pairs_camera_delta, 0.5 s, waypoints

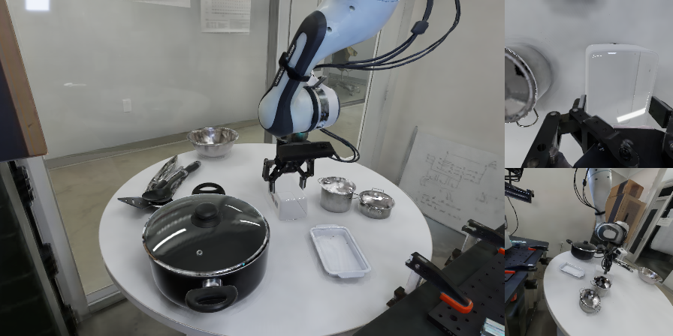R 98 65 892, -2 89 45, -97 9 -22, 78. Camera 504, 2 -90 -44

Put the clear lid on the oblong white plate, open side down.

position x=+22 y=-37 z=-65 rotation rx=+0.2 ry=+2.5 rz=+1.1 grip=-40
